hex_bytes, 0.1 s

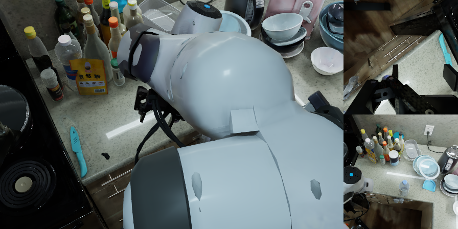R -40 751 476, -30 95 -12, -95 -29 6, 69. Camera 1030, 0 83 55, 100 0 0

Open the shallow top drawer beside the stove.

7DF7B587F7A5815814499
